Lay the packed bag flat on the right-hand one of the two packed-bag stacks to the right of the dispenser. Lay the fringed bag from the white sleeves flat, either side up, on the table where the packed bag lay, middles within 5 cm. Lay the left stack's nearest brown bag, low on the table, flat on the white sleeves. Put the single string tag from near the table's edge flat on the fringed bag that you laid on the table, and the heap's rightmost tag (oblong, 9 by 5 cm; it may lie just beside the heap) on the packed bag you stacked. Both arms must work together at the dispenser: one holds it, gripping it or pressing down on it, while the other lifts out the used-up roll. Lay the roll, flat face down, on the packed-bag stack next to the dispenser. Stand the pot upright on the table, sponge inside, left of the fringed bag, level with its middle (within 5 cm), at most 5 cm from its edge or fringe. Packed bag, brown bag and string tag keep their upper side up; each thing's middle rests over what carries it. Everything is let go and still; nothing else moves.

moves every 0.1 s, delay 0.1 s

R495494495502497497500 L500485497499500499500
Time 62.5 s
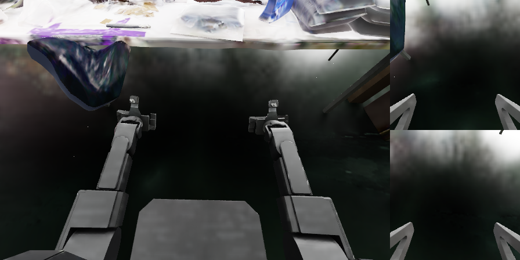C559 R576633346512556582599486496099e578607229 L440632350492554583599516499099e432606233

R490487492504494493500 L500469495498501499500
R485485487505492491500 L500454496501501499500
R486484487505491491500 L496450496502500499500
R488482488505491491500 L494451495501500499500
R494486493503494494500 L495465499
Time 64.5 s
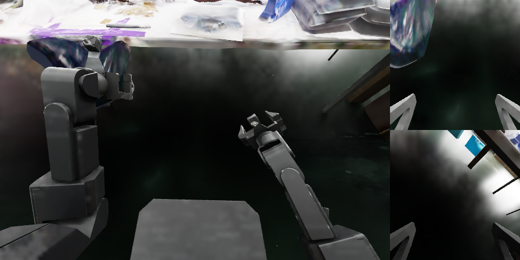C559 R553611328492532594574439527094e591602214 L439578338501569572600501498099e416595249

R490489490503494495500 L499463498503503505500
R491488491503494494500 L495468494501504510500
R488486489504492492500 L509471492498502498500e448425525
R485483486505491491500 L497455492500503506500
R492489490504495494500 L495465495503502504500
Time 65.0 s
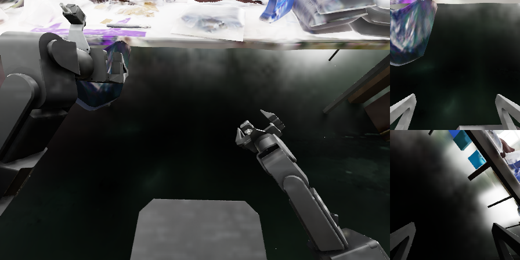C559 R548605324485528595564430531094e595600213 L439563337501571571600502497099e388567260

R490489490504494495500 L504475493500503502500
R488487488504492493500 L507475490496503499500e482442512
R485483485505491491500 L497453492
R491487491504494494500 L493466494503500503500
R489489490503494496500 L502478492498502501500e493461502
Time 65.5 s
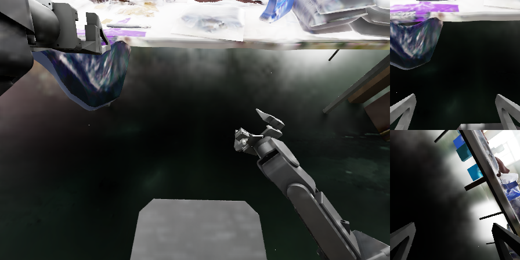C559 R542599319477524594551420533094e601597213 L438544334502570572600502495099e377537267

R488487488504493493500 L503475490496501499500e493451501
R485483486505491491500 L495452493502500501500
R490487491504494495500 L496471494
R487483489505492493495 L498478493
R482479484507489488495 L499474490497500500500e497460492
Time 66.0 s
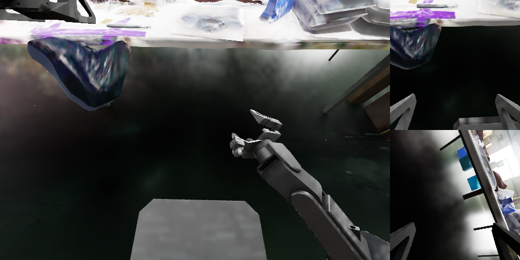C559 R536595314469523592537413534092e605595215 L440534331506575566600499492099e375521267

R477471480509486488500 L496471494
R477468482510486488500 L494486498503499502500
R477469482510487488500 L497505498
R478471482509487489500 L497504498e498486493
R486478489506492494500 L497502499e498483492
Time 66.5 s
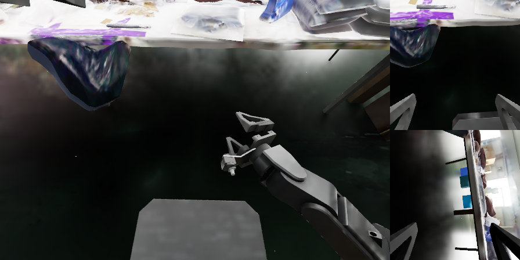C559 R524585304452521585508405529089e610591221 L440527331507574566600498492099e375512266

R490480491506493495500 L495498496
R490484491505493493500 L499498499
R490483491506493494500
R491483493506495496500 Le499484494
R495490495503497497500e506493516 Le499481493
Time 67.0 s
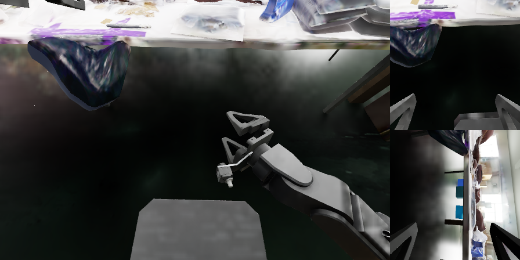C559 R519579300445521581496403523089e612590229 L439528330506575566600499492099e374508265

R496490496503497497500e506493516 L497497499
R496492496503496496500
R495491495503496498500 L501502500
R495491495502497498500 L500502500e500486495
R496491496503497497500 Le500485494
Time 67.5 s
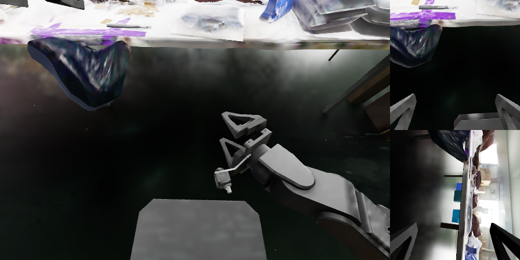C559 R517577298443522579490403520089e612589233 L439528330506575566600499492099e374505263

R495489497503497498500 L497496500
R497493498
R498493499e503495508
R499496499e504495506
R499496499
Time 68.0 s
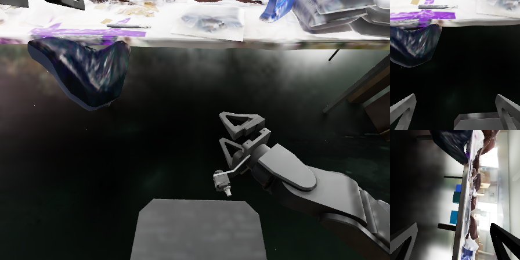C559 R515575297441522578487402518089e612588236 L438527330505574567600500493099e374502262

R501498500
R501497500
R501498500
hold
hold
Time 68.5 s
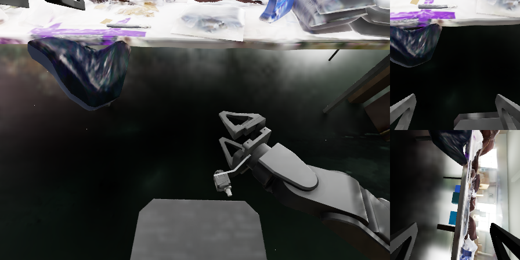C559 R516575297441522578487402517089e613587238 L439527330505574567600500493099e375502263

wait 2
B504497499
B509495498
B513493498
B516491498
B518490498
B518490497
B518490497
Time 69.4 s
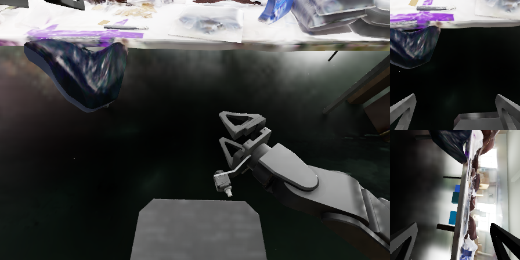C559 R516573300441522578487402517089e613585239 L439525332505574567600500492099e374500265

B518490497
B518489497
B518489498
B518489498
B518490497
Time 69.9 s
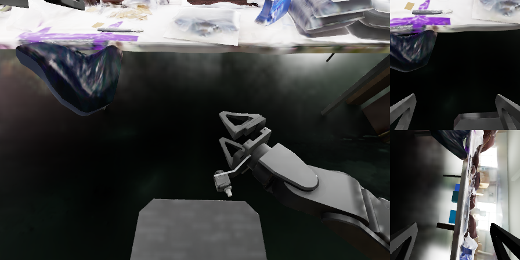C558 R511575302441522578487402517089e608588242 L434527334505574567600500493099e369502266

B518490498
B518490497
B518490497
B518490497
B518490498
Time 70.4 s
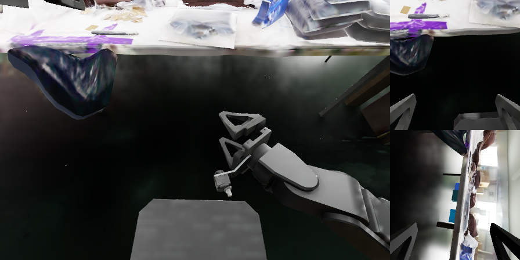C558 R514575300441522578487402517089e611587240 L437527333505574567600500493099e372501265

B518490498
B518489497
B518489497
B518489497
B518490498
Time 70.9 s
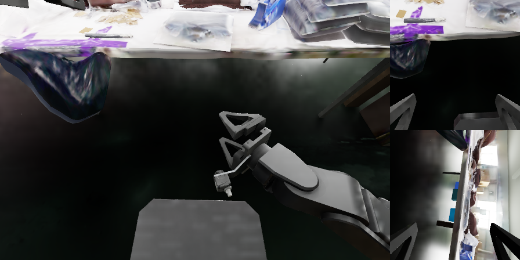C559 R517576299441522578487402517089e615588239 L440528332505574567600500493099e376502264

B518490498
B518490498
B518490497
B518490497
B518490497
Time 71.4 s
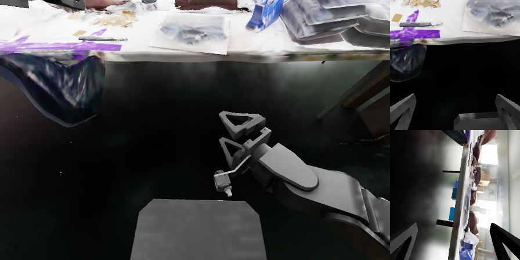C559 R516574299441522578487402517089e614587238 L439526331505574567600500493099e375501264

B518490497
B518489497
B518489498
B518489498
B518490497
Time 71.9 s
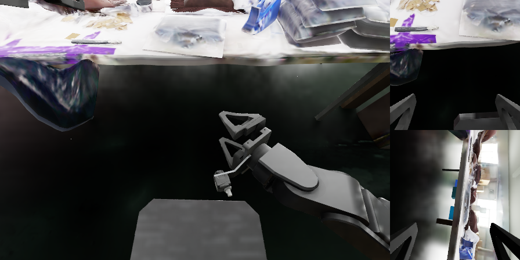C559 R517575299442522579487402517089e614588237 L441528332506574567600500492099e375502265

B518490497
B518490498
B518490498
B518490497
B518490497
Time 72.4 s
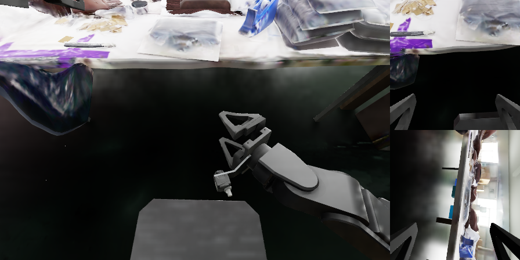C559 R514572299442522578487402517089e611585238 L437525332505574567600500492099e372499264

B518490497
B518489497
B518489498
B518489498
B518490498
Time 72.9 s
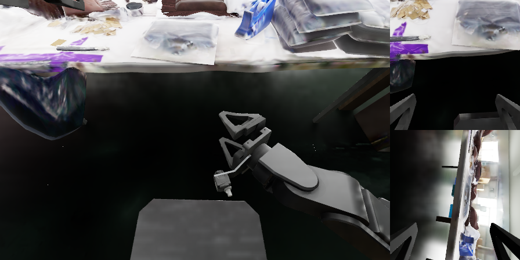C559 R516576297442522578487402517089e613589236 L439529331505574567600500492099e375503264

B518490497
B518490497
B518490497
B518490498
B518490498
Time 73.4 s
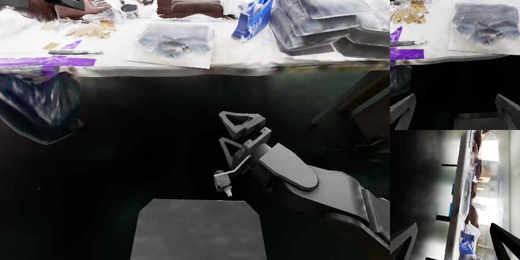C558 R516573297441522577487402517089e614586238 L439526329504574567600500494099e375500261

B518490498
B518490497
B518490497
B518490497
B518489497
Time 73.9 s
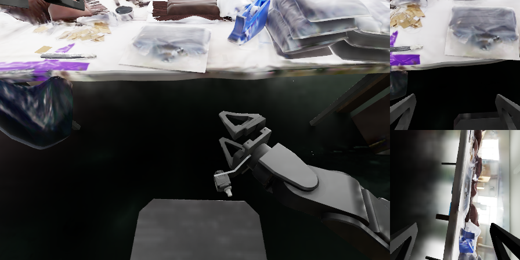C559 R517576298442522579487402518089e614588236 L440528332506574567600500491099e375503265

B518489498
B518489498
B518490498
B518490497
B518490497
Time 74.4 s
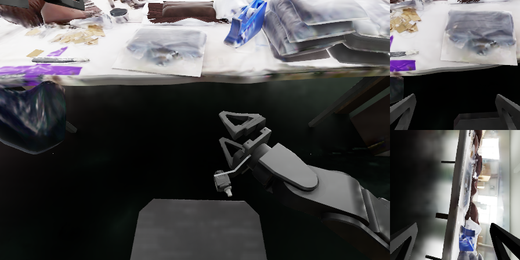C559 R516576298442522578487402517089e613589237 L439528331505574567600500492099e374503264

B518490497
B518490497
B518490498
B518490498
B518490498
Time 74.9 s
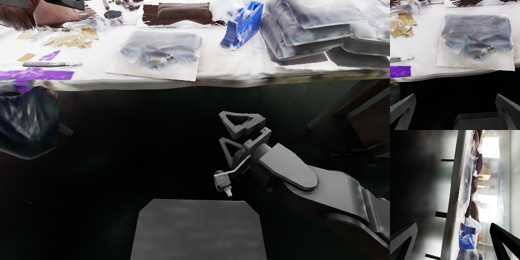C560 R516575299441522578487402517089e614588239 L439527331505574567600500493099e375502264

B518490497
B518490497
B518489497
B518489497
B518489497
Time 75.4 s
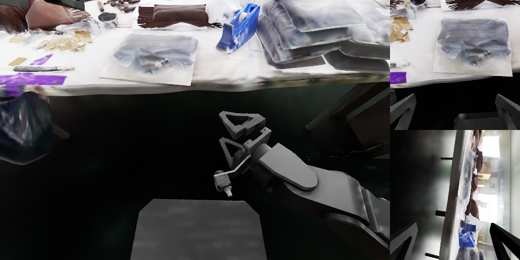C559 R518573297442522578487402517089e615585236 L441525330505574567600500492099e376500263

B518490498
B518490498
B518490497
B518490497
B518490497
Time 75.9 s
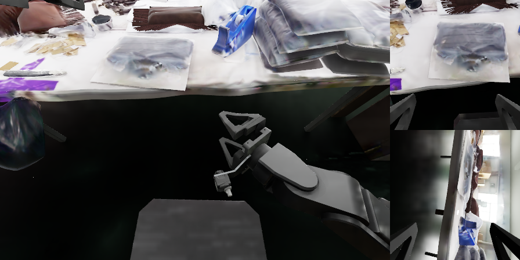C559 R520573299442522578487402517089e617586238 L443526332505574567600500492099e378500265

B518490498
B518490498
B518490497
B518490497
B518490497
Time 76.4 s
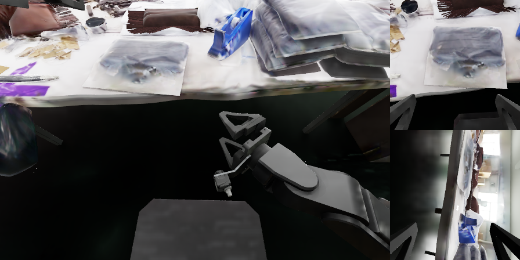C558 R515575299442522578487402517089e612588238 L438527332505574567600500492099e373502264

B518490498
B518490498
B518489498
B518489497
B518489497
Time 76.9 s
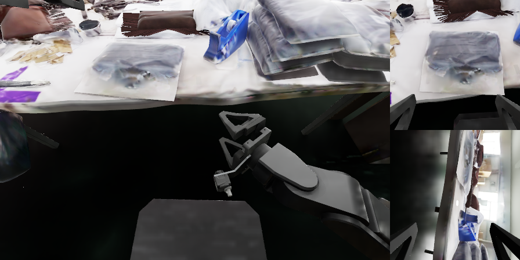C559 R518575297442522578487402517089e615587236 L441527330505574567600500492099e376502263

B518490497
B518490497
B518490498
B518490498
B518490497
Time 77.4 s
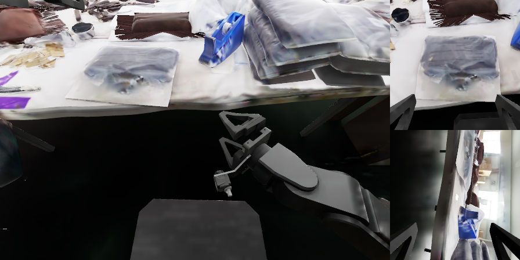C560 R516576297441522578487402517089e614589238 L439528330505574567600500493099e375503262

B518490497
B518490497
B518490497
B518490498
B518490498
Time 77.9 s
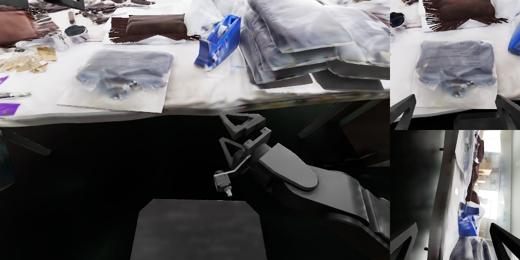C558 R520579301441522578487402517089e617591240 L443531333505574567600500493099e378505266

B514492498
B510494499
B505497499
hold
hold
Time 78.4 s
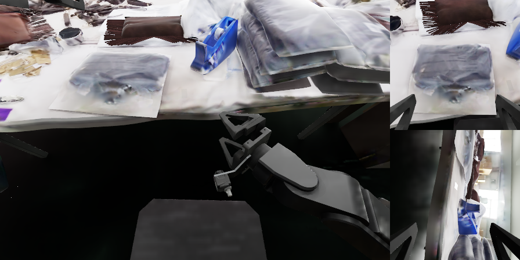C559 R515575297442522578487402517089e612588236 L438528330505574567600500492099e374502264

hold
L502509512495500500500
L505518523491500500500
L503516521492499500500
L504518522491499500500
L503520527490499500500
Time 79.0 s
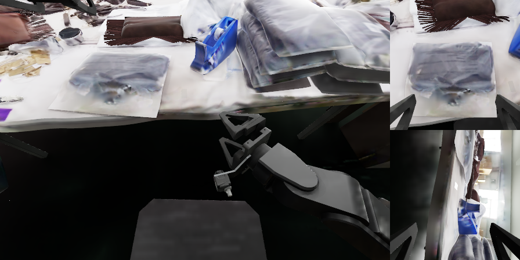C559 R515575297442522578487402517089e612588236 L440532336505580560600500491099e377502269

L505526534488499500500e517495527
L502518522492498500500e512492517
L498513523494497502500
L503513528492499501500
L506522533489499500500
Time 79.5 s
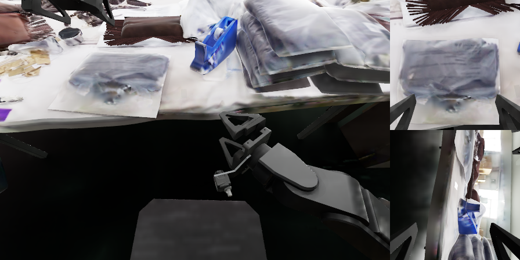C559 R515575297442522578487402517089e612588237 L442542348504588547600500491099e382501277

L502516522493498500500
L499518521492498500500
L503520526490499501500e521495522
L505526533488498501500e529495529
L501516523493498502500
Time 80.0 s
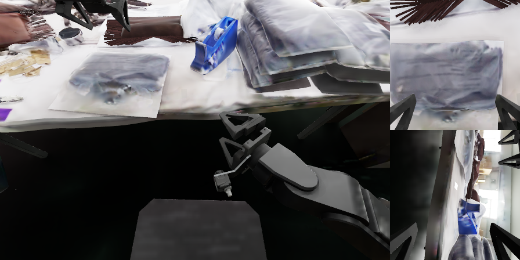C559 R515575297442522578487402517089e612588237 L445553359503595531599500489099e391501288

L499510524494497500500
L502517526491499500500
L504523534490498501500
L501519521493497501500e525496519
L499518521493496501500e527495518
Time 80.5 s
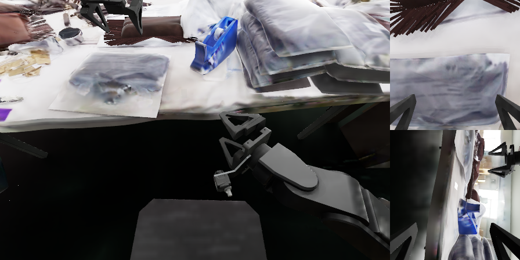C559 R515575297442522578487402517089e612588237 L449560370504598519600498491099e404501298

L498516527491499503500
L504518536490498501500
L502515523494497500500
L496523515495495501500
L496524512495498500500e524506512
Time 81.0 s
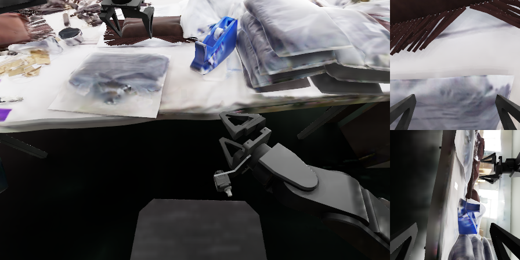C559 R515575297442522578487402517089e612588236 L450566380502600507599499489099e418503307

L498526514495498501500e529508514
L498519511497499504500
L499516507
L497515503
L498515501
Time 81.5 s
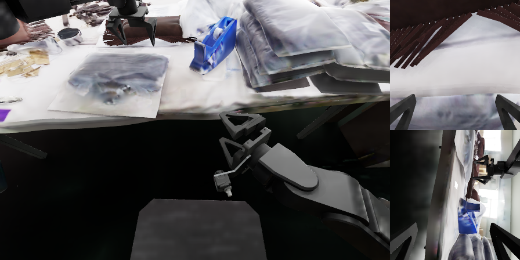C559 R515575297442522578487402517089e612588237 L450575383502600502600498491099e425506310

L499513501e507501503
L500511501e508499503
L499508501
L501504503
L501507502
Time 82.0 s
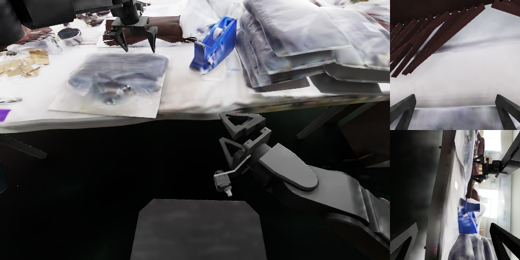C559 R515575297442522578487402517089e612588237 L449580383501600502600499491099e426507310

L501505502
L502505500
L502504500
L502504500
L502504500
L502504500
L501503501
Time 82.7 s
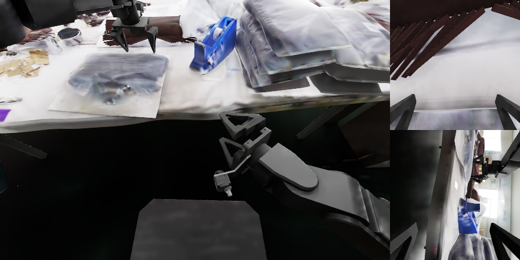C559 R515575297442522578487402517089e612588237 L450581383501600502600499491099e427508311

hold
hold
hold
L500503500
L500506500
L500506499
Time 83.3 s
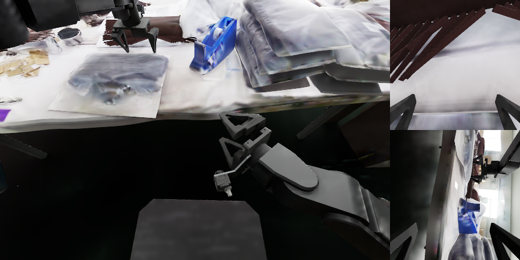C559 R515575297442522578487402517089e612588237 L449582383501600502600499491099e428509311

L501506499
L501506500
L501505500
L501506500
L500507500
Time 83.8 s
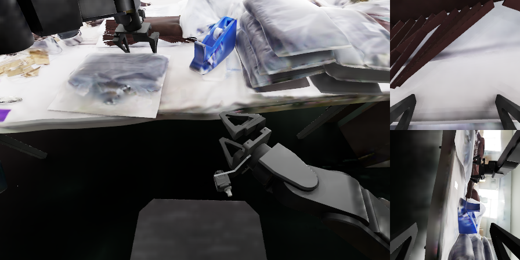C559 R515575297442522578487402517089e612588237 L450585383501600502600499491099e428510311

L501507500e505499502
L500500500
L500500500500500500500
L500499500
hold
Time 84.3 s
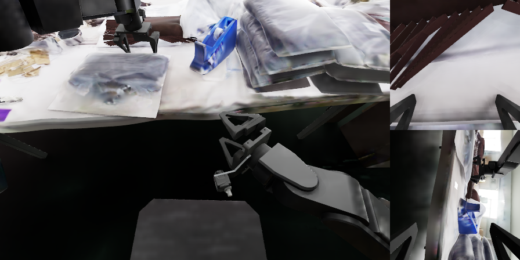C559 R515575297442522578487402517089e612588237 L450585384501600502600499491099e429509311

L499498494
L498496488498500500500
L501496482497503500500
L498496482498503499500
L498496482499503499500
L498497482500503499500
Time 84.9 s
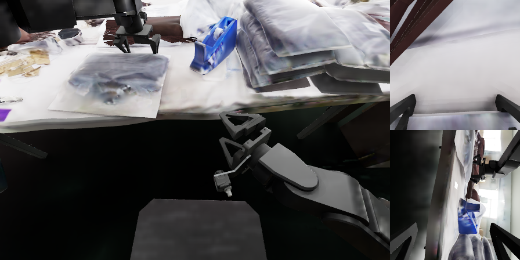C559 R515575297442522578487402517089e612588237 L451584378500600501599500489099e424507310

L500497477500506499500
L500497473499507500500
L499498471499507500500
L499498471500508500500
L497498470499508500500
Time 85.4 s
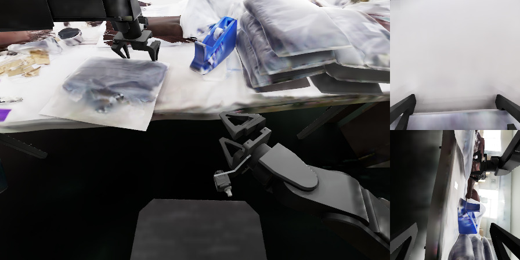C559 R515575297442522578487402517089e612588237 L452584368502600501598499479099e416504306

L497498470499508500500
L496498471500507501500
L496498470500507501500
L495497470500508500500e476499484
L495497471500508500500e475501484
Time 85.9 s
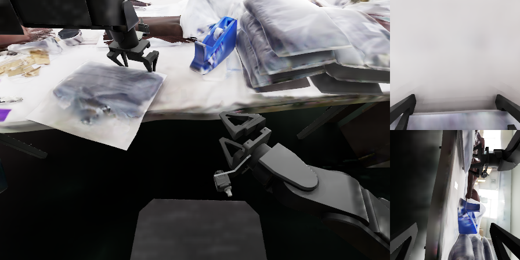C559 R515575297442522578487402517089e612588237 L451584355499600501594501466099e408502301

L496497471500506498500
L498498471500507498500
L496496470500508499500
L495494471500508499500
L497481483500505500500
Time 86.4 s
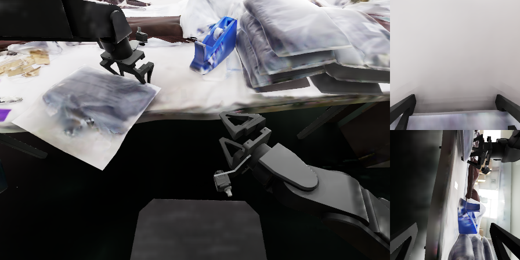C559 R515575297442522578487402517089e612588236 L450584343501600500590499456099e400500295

L499469496
L495455501503498499500
L489450496504495498500
L480444488506492497500
L475441483506491497500
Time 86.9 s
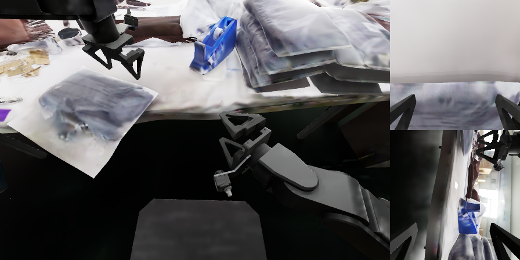C559 R515575297442522578487402517089e612588236 L445567340499600502592501461099e394493287

L476440480506491496500
L477442481506491496500
L477442481506491497500
L477442481507491497500e483479455
L480448483507492497500e488479459
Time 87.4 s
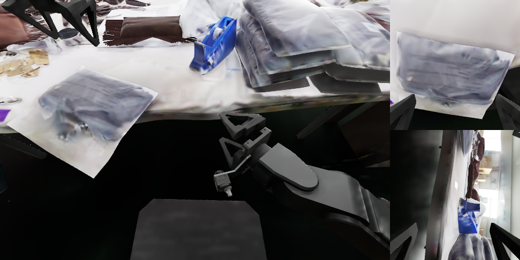C559 R515575297442522578487402517089e612588237 L433539333503599510597500477099e384484270

L479456484505493499500
L488480488501496498500
L495494494
L498500495
L498500495
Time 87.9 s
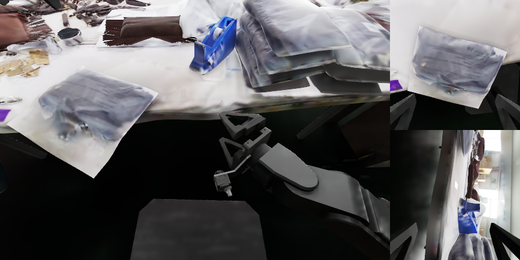C559 R515575297442522578487402517089e612588237 L428528330502599514599500483099e381479260

L498500496
L499499497
L500499498
hold
hold
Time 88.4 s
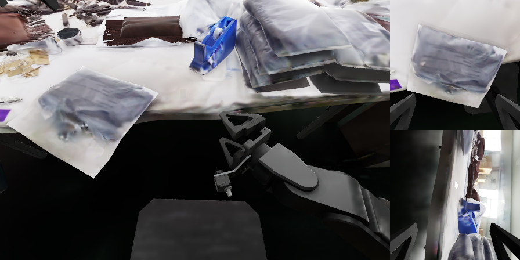C559 R515575297442522578487402517089e611589237 L427528329503599514599499483099e380479259

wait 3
R485502500501496502500
R469504500503491503500
R471506501502493502500
R470506502501493503500
R466505501502491503500
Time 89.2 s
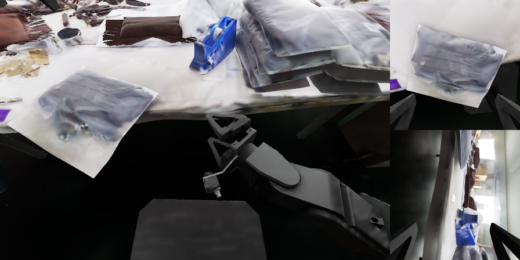C559 R506576297434517573489401513089e608591241 L427528329503599514599499483099e380479259

R461507502502490503500
R472505502501493502500
R473508502501494501500
R467506501503491502500
R459507501502489503500e475505523
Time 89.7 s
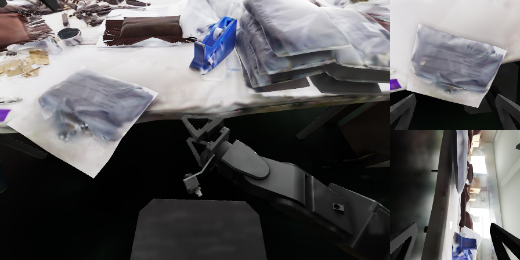C559 R489578297422510562493401507089e599594248 L427528329503599514599499483099e380479259

R472506503501494502500
R473507504502494501500
R466506502503491502500
R459507504503490503500
R473505504502494502500
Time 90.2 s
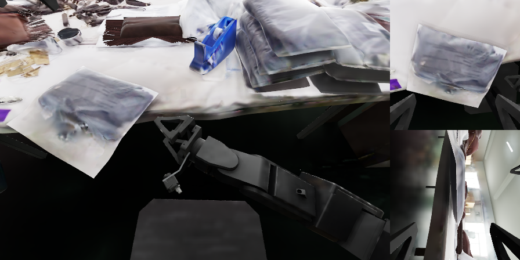C559 R473580298413502549499400502089e589596256 L427528329503599514599499483099e380479259

R476508506500497499500
R471504507501497500500
R464499511
R465499512
R470501513
